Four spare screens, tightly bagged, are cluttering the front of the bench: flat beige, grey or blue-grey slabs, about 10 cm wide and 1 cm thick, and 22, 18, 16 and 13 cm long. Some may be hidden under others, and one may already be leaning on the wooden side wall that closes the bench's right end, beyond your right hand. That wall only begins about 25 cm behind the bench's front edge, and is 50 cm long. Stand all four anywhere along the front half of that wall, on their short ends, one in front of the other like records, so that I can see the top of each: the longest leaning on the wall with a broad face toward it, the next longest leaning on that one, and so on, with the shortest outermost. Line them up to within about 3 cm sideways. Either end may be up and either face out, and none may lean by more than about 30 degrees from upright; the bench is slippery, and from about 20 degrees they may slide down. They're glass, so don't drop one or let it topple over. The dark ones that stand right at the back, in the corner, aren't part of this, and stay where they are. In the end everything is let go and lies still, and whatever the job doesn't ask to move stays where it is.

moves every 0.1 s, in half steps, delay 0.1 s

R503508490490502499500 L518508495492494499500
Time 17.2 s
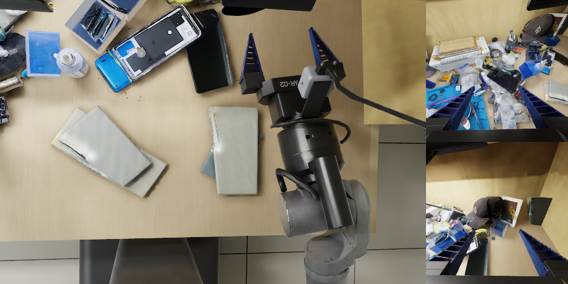C600 R555664288486524596599504514104e576659158 L399666268533555577592498461103e396640155

R506516478480502498500 L535516489484488497500
R509518465468504498500 L566526481476480496500
R513526455458504495500 L582536474468474496500
R514526447452504494500e541496563 L609540468462472493500
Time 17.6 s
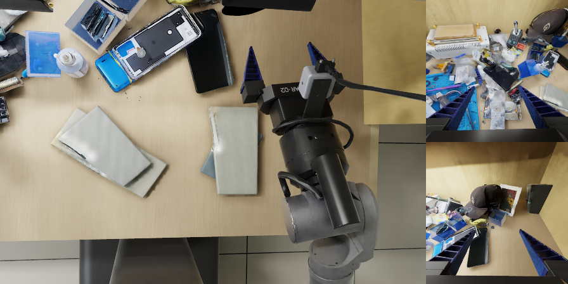C600 R556671281489547588599505510104e578659164 L409672264522567570597489479103e397641157

R517532441446506494500e542494583 L615542467458468493500
R517532441444506494500 L621542467456468493500
R517532441444506494500 L621542467458470493500
R521536441444506494500 L619542469458470493500
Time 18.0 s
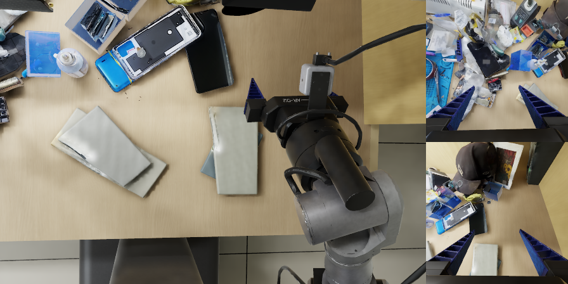C600 R560679267495579561600504503104e588655180 L430682257510586550598482511103e398645172

R519538441444506494500e627400598 L621544467457468491500e536526633
R512536443446516496500e625380596 L617544469457468491500e514488637
R508534444448524496500 L609546466456468493500
R479526458460536505500 L605548466456466495500
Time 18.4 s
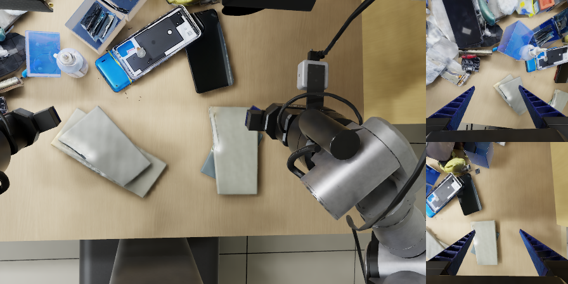C600 R561686256499595530600504492104e601642196 L452690250508596526590482539103e403648195

R464520469471548508500e498470550 L609548466454466494500e554490600
R458516473475550510500 L592542471460470495500e559500571
R456516475477550510500 L580536478468474496500
R452516474477552512500 L560534480476480496500
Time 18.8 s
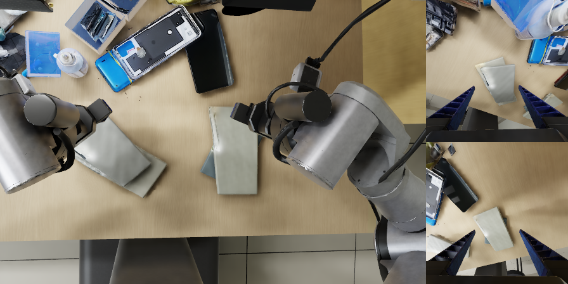C600 R552690248498600507588505453104e601637206 L474700243511599496576495565103e413646213

R452516474477552512500 L541532485482486499500e522498522
R458512479481546511500e493502510 L523526492490492499500e498484522
R463510481483538509500e502494506 L508518499496498500500
R475508486488530505500 L502510500
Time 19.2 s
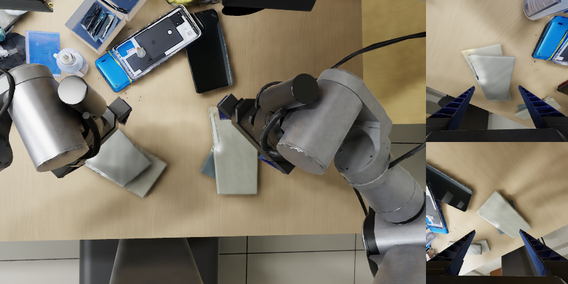C600 R543693243489599494567503426104e598639208 L480705241512599488571499570103e417646216

R479508488490524505500
R485506491494514506500e512486505 Le482470523
R492504495496508504500e519472510 Le478462528
L496500504
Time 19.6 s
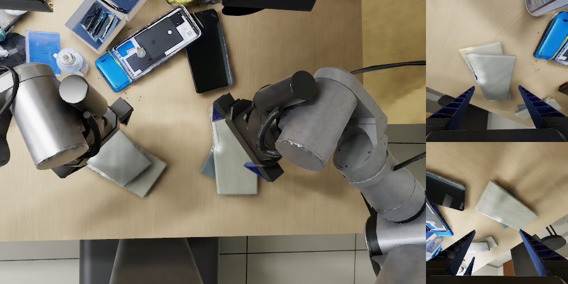C600 R540694241485598491557501418104e599638208 L480705241512599488571499570103e415644218

L500500496
hold
hold
hold
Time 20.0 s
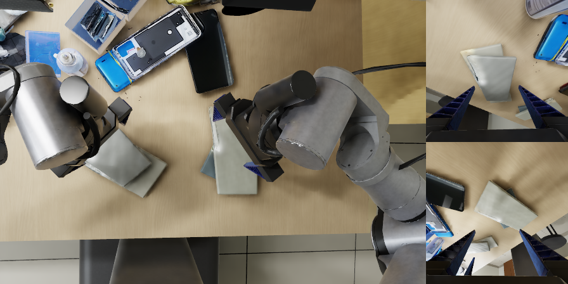C600 R540694241485598490557501418104e600636209 L480705241512599488571500570103e414643219

hold
hold
hold
hold
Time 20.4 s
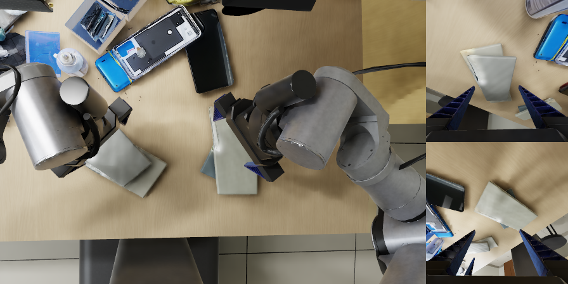C600 R540694241485598490557501418104e600636209 L480705241512599488571500570103e414642219

hold
L498504500498498500500
L494506500
L490508497498494500500
L492506497e479478508
L496506500e483474515
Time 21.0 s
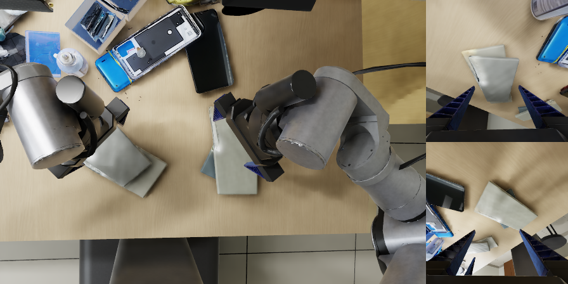C600 R540694241485598490557501418104e600636209 L479707240513598487569500572103e413642219

L496508502
L498512498
L498512500
L500512500
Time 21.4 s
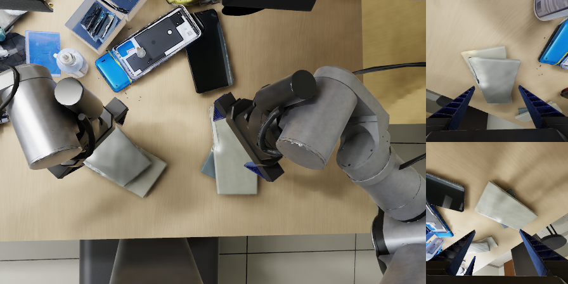C600 R540694241485598490557501418104e600636209 L478708241513598487569500572103e411639221

L502510500e497490508
L500512498e495490508
L496510502
L498508500
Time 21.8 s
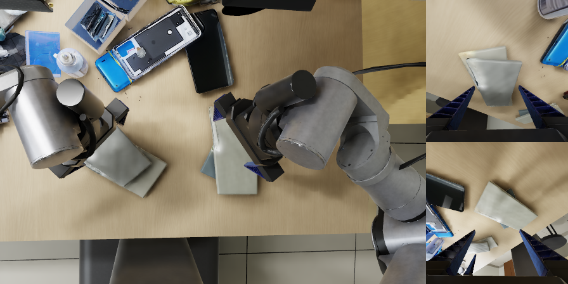C600 R540694241485598490557501418104e600636209 L479710240513598487569500572103e411638221

L498508502
L500506500500500500460
L500504498500500500460
L502502498500500500469
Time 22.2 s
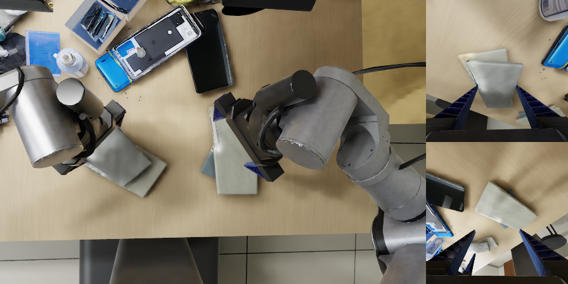C600 R540694241485598490557501418104e600636209 L478711241513598488569500572091e411638221

L500502498500500500469
L500502498500500500469
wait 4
R482504497500510500500 L494484496
R466506495500522500500 L488470493
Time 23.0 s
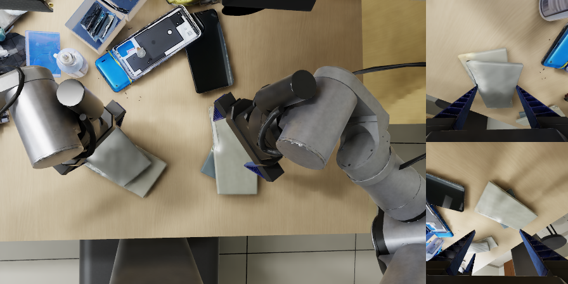C600 R539694242486599491554500416104e599636209 L478710240513598487569500572091e408637220

R436510491500532500500e483506515 L455470483
R421514488500542500500e476508520 L426478470
R405514487500548502500 L401490456
R395514484500552502500 L395494454
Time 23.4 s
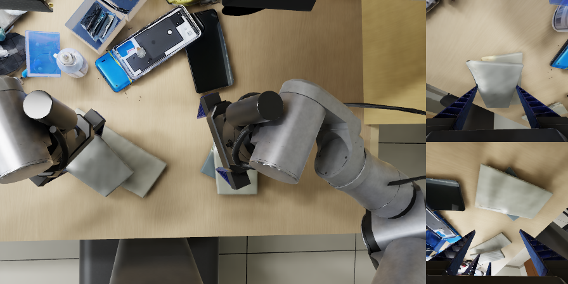C600 R527697241484599495529500404104e595639212 L467706235513598487569500572091e400633215

R393516484500554502500 L403498456
R393516484500554502500e430528521 L419498462
R395516482498556502500e424522522 L438498471502498500490
R397516486500554500500 L450498478
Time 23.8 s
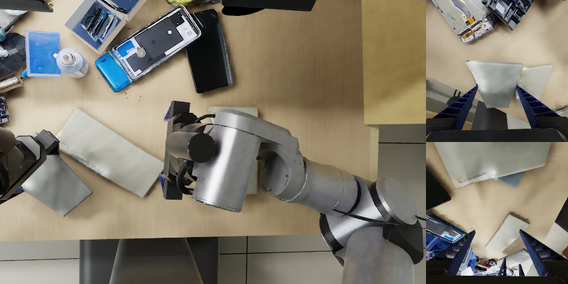C600 R506700239483598502486500401104e581647214 L449706227513598488569500572091e386623202

R407520485500546500500 L469498488
R417520486500540500500 L481498492
R439524487498532500500e445502512 L494498498e499502492
R449526486498522500500e462492519 Le500506496
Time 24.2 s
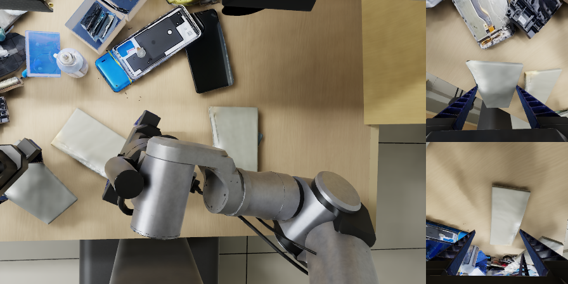C600 R486705236484598508451499413104e564652215 L443706224513598488568500573091e382618197

R470520498500512498500
R478512496500506500500
R492506499e497490514
R494502496e503490514
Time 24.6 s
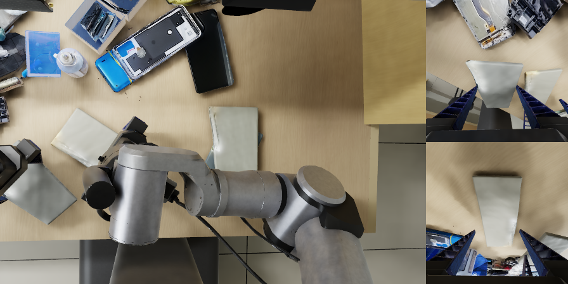C600 R482708235485599509445499416104e559651216 L443706224513598488568500573091e382618197

R502500502
hold
hold
R498504498
R498510496502498500500
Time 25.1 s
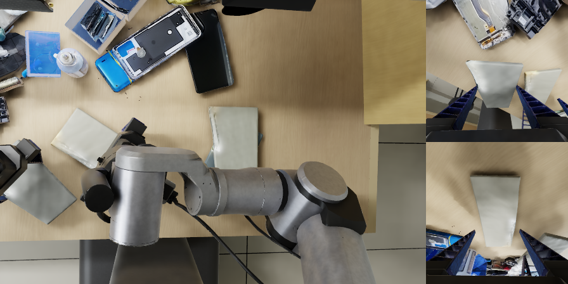C600 R482708235485598509445500416104e560649218 L443706224513598488568500573091e382618197

R500510496e505486516
R502512496e506482523
R502512504
R500512500
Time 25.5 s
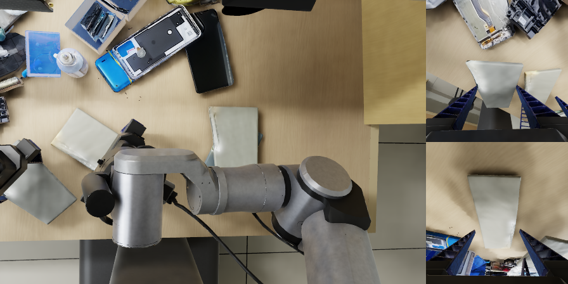C600 R482710235485598510446500416104e561648220 L443706224513598488569500573091e382618197

R500512500
R500514498e501492510
R500514496e501490512
R504508502
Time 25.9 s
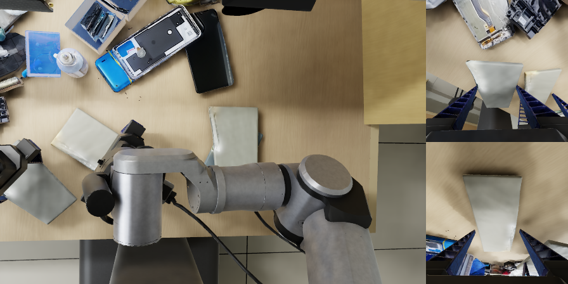C600 R481712235485598510446500416104e561647221 L443706224513598488569500573091e382618197

R502506500
R502504500500500498460
R500502500500500498460
R498500500500498500470
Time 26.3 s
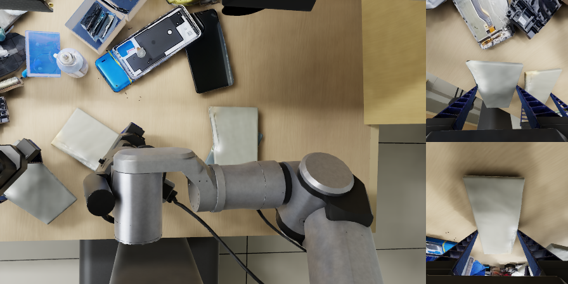C600 R482714235486599510446501416090e561646222 L443706224513598488569500573091e382618197

R498500500500498500470
R500500500500500500470
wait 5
R504482500
R510464503498498498490
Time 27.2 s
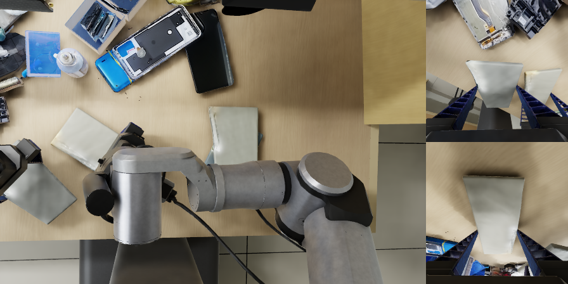C600 R482713235486599510446501416090e561646222 L443706224513598488569500573091e382618197

R541450513497494490490
R573448522495492482490
R598450532494490475490e535440547
R608454532492488471490e539430547
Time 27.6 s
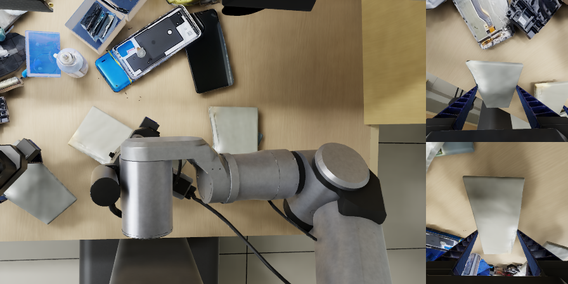C600 R496704237498600503452502412090e566639228 L443706224513598488569500573091e382618197

R617456539494488469490
R616456533494488469490
R618456533494488469490
R616456533492488469490e538430523
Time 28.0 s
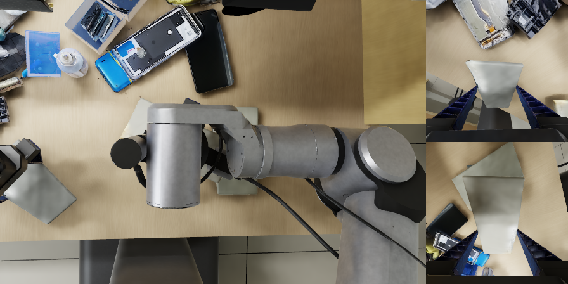C600 R518696242519598500461507408090e573628234 L443706224513598488569500573091e382618197

R618458533492490469490e539424521
R620458535494488469490
R622462533490488467490
R622466535491488463490e517424513
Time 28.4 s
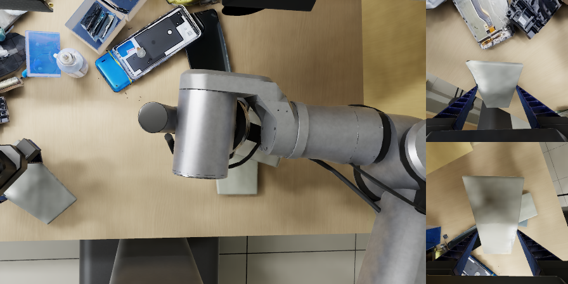C600 R542688248540592496472509405090e580615237 L443706224513598488569500573091e382618197

R623476542491486459490e501432516
R623486544489484455490
R623494546488484453490
R623498546488482451490
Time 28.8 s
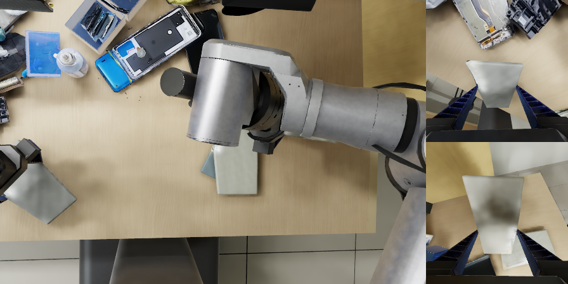C600 R571684258569572496488506401090e580605240 L443706224513598488569500573091e382618197

R623500548488482451490
R623500546486482449490
R608500536489486457490e475514506
R592504529492488467490e486518501
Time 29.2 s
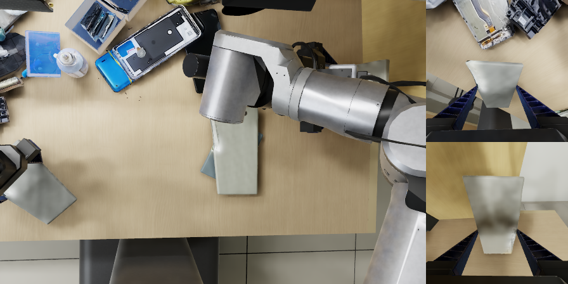C600 R592684266588548501501499400090e576606241 L443706224513598488569500573091e382618197

R571504521496492480490
R556512508497498490490
R536512503
R524506500
